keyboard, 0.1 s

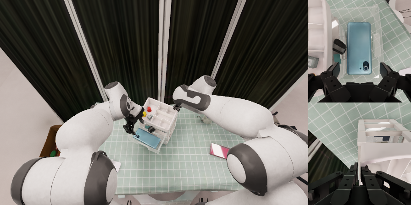R 134 825 610, -38 90 20, -46 1 -89, 5. L -94 846 474, 31 94 -15, -50 3 -87, 78. Camera 1073, 0 79 62, 100 0 0

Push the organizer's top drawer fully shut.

R> x5
